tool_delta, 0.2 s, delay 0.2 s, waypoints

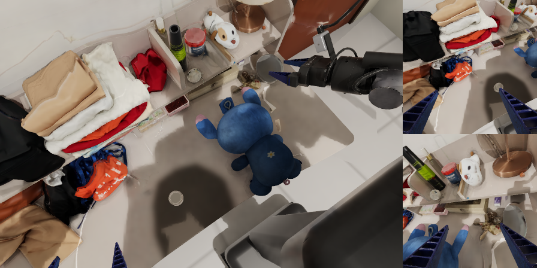R 231 661 440, -75 45 49, 66 36 66, 88. L -204 509 -51, -18 58 79, 98 2 21, 103. Camera 854, 0 94 33, 100 0 0

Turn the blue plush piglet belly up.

R470500500515481524488
